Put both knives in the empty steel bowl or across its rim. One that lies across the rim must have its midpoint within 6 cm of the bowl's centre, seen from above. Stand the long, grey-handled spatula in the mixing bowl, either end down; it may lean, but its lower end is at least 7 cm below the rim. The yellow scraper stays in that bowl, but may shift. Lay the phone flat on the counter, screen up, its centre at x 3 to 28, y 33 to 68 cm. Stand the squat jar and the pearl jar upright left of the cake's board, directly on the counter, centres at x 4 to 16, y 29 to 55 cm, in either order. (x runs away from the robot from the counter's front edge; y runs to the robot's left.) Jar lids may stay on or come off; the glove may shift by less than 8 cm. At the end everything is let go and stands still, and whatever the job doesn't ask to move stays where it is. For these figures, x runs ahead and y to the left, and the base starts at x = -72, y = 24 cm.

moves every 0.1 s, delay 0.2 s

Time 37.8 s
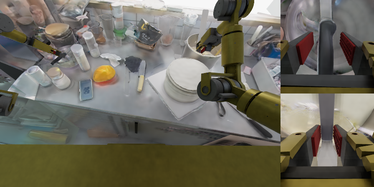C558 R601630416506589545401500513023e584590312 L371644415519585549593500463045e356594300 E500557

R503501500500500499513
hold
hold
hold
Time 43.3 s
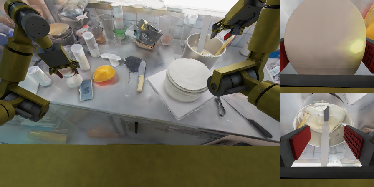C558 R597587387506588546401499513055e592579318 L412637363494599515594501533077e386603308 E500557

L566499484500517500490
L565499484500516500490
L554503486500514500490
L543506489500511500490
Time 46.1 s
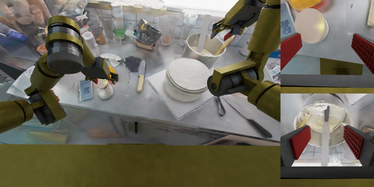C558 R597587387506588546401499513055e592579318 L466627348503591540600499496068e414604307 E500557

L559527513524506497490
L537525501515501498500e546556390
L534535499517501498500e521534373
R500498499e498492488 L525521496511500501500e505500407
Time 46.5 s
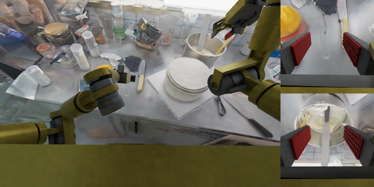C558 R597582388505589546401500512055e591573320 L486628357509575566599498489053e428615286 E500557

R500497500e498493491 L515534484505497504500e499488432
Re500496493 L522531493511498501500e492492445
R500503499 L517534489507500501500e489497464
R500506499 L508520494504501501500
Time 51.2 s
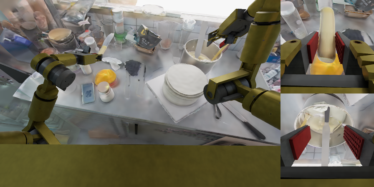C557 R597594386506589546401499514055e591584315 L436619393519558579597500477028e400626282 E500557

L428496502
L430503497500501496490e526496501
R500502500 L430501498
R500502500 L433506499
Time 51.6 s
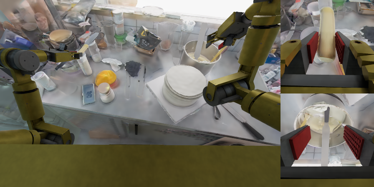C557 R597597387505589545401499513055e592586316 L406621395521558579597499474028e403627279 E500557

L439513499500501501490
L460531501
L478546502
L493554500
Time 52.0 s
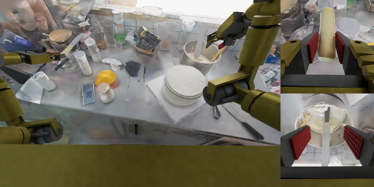C557 R597597388505589546401499513055e592586316 L381626395521557580597501474028e392628277 E500557

L497551500
L500539500
L501528499
L501518499
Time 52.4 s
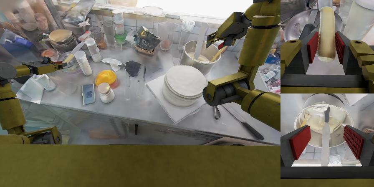C557 R597597387505589546401499513055e592586316 L380647395521558579596501474028e392632269 E500557

L500513499
L500507500500500500516
L500503500500500500516
L500500500500500500515
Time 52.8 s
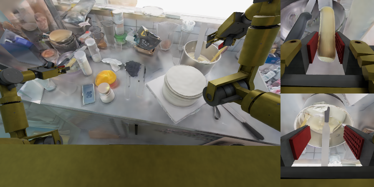C557 R597597387505589546401499513055e592586316 L380652396521558579596501474028e393633266 E500557

L500499500500500500507
hold
hold
L501494500
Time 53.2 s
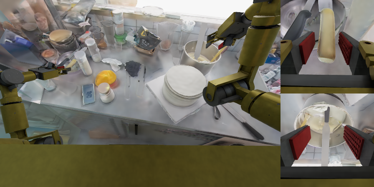C557 R597597387505589546401499513055e592586316 L380652396521558579596501474040e393633266 E500557

L500487500
L500473500499500500500
L501459500
L506447502491499503529
L512442502483498505529
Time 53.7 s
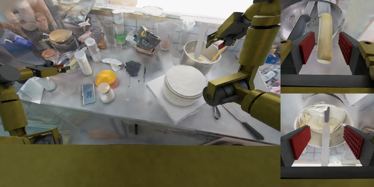C557 R597597387505589546401499513055e592586316 L381643395522559578596499474040e392629274 E500557

L523448506482498506534
L533464507481498506518
L540482506482499505511
L543492507484499505500
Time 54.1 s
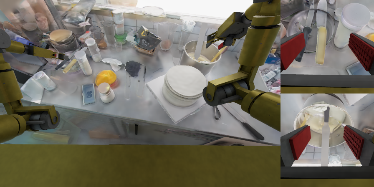C557 R597597387505589546401499513055e592586316 L389626395514580558597499478078e391613295 E500557

L532498505489500503500
L520497503494500502500
L508499501497500501500
L503499501
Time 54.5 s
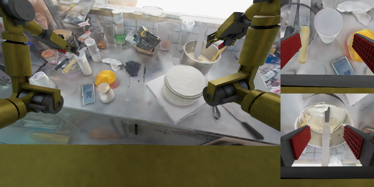C557 R597597387505589546401499513055e592586316 L402623398509589544598500479080e397600307 E500557

hold
hold
hold
L500505501
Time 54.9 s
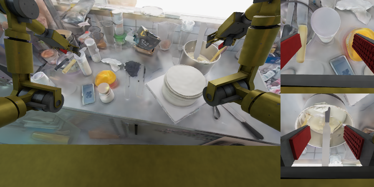C557 R597597387505589546401499513055e592586316 L403624398509590542598500479080e398599308 E500557

L500512503
L500522506
L500530508
L502529511
L503525513e493503497
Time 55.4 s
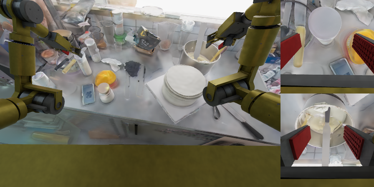C557 R597597387505589546401499513055e592586316 L404632401510590543598500478080e397601307 E500557

L503522515e492500500
L502521516
L502517514
L502513511
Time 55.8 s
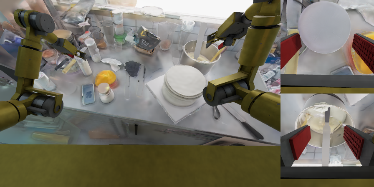C557 R597597387505589546401499513055e592586316 L405642407509590543598500478080e396603305 E500557

L502510508
L502508507
L501504504500500500460
L500501501500500500460
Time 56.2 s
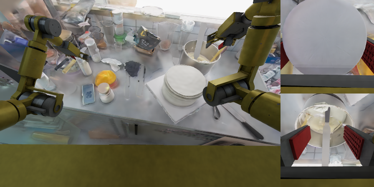C557 R597597387505589546401499513055e592586316 L405647411509590542598500479080e396602306 E500557

L500500500500500500460
L500500501500500500460
L500500501500500500460
L500499500500500500460
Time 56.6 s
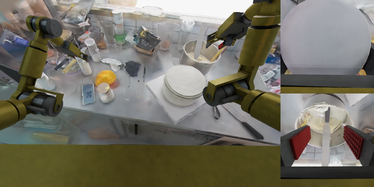C557 R597597387505589546401499513055e592586316 L405648411509590543598500478065e396602306 E500557

hold
L501493499
L502487498
L505471497
L507457496
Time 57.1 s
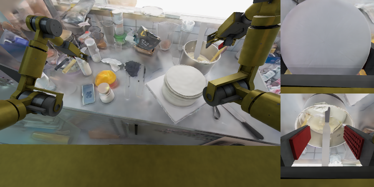C557 R597597387505589546401499513055e592586316 L405646410509591542598500479065e396601307 E500557

L515453493
L521454491
L538470486e513492505
L551485482e518503499
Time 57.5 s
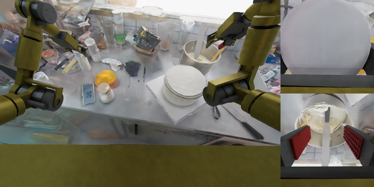C557 R597597387505589546401499513055e592586316 L411629407509591541598500479065e400596310 E500557

L560496478
L564499476
L566500475
L566500475e520501497
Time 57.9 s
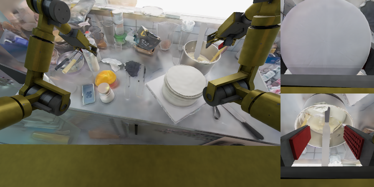C557 R597597387505589546401499513055e592586316 L435625398509590542598500479065e409597309 E500557

L566501474e515498499
L563501473
L557505464
L551508455e519510489
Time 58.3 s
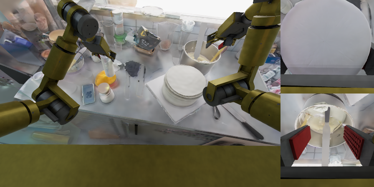C557 R597597387505589546401499513055e592586316 L462626387508590542598500479065e419599307 E500557

L537512445e507517487
L523517439
L518518443
L515518448e499520485
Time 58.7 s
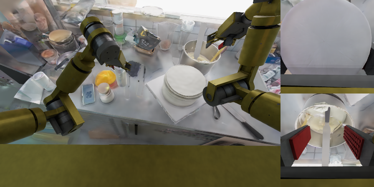C557 R597597387505589546401499513055e592586316 L478630366508590543598501479065e426604301 E500557

L510522468e489514492
L503527485
L499524494
L500519498
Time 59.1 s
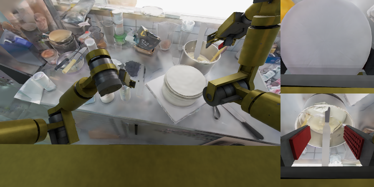C557 R597597387505589546401499513055e592586316 L483639351509590542598500478065e425613295 E500557

L500514500
L499511500
L499506500500499500518
L499502500500499500518e496498503
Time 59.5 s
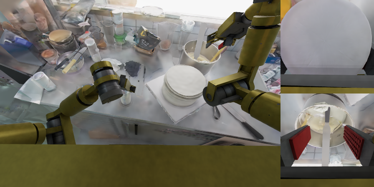C557 R597597387505589546401499513055e592586316 L483646350509590542598500478065e422616293 E500557

L500500500500500500517e496497504
L499500501500500500509
hold
hold
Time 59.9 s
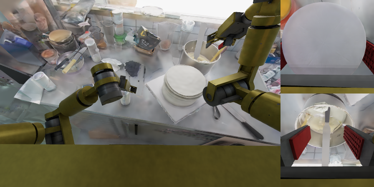C557 R597597387505589546401499513055e592586316 L483647351509590542598500479080e421616293 E500557

hold
L500495496
L498491492
L497483484
L496477477
L497468480
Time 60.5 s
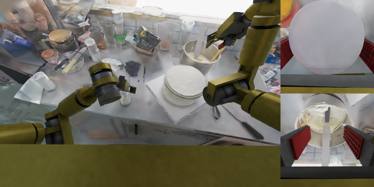C557 R597597387505589546401499513055e592586316 L481643347508590542598500480080e423615293 E500557

L498460485
L500457490
L501458493
L501470496e503474519
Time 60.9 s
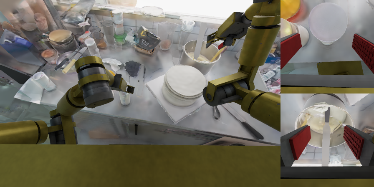C557 R597597387505589546401499513055e592586316 L479628340508590542598501479080e428610296 E500557

L500480499
L500490500
L499498501
hold
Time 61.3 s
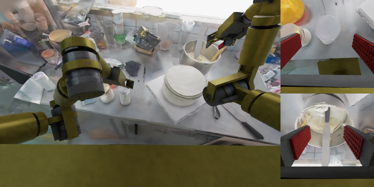C557 R597597387505589546401499513055e592586316 L480619339509590543598500479080e431603301 E500557

hold
hold
hold
hold
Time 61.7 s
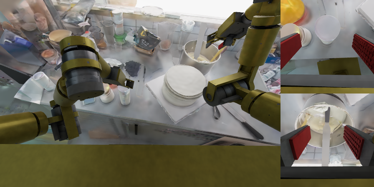C557 R597597387505589546401499513055e592586316 L480619339509590543598500479080e431603301 E500557

hold
hold
hold
hold
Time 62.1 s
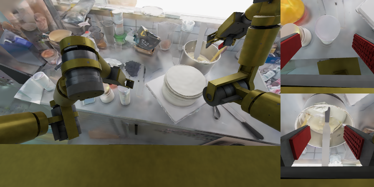C557 R597597387505589546401499513055e592586316 L480619339509590543598500479080e431603301 E500557

hold
hold
hold
hold
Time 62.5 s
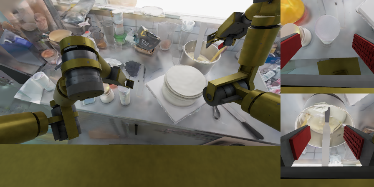C557 R597597387505589546401499513055e592586316 L480619339509590543598500479080e431603301 E500557

done
